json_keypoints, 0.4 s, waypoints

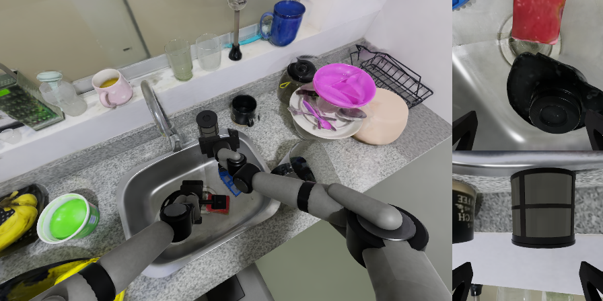R 625 -260 259, 88 -21 -41, 24 97 0, 88. L 456 -87 179, 22 -9 -97, -86 45 -24, 88. Camera 276 -129 833, 42 -20 -89, -45 -89 -1
{"right": {"points": [518.5, -233.8, 308.3, 611.8, -312.2, 258.5, 637.4, -206.8, 258.6]}, "left": {"points": [429.4, -77.3, 295.1, 409.3, -63.3, 165.8, 502.5, -111.7, 191.3]}}

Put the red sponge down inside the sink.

{"right": {"points": [518.5, -233.3, 309.9, 610.2, -313.7, 259.6, 638.0, -207.5, 260.2]}, "left": {"points": [430.0, -78.9, 295.5, 406.9, -65.3, 166.4, 502.0, -113.7, 190.6]}}
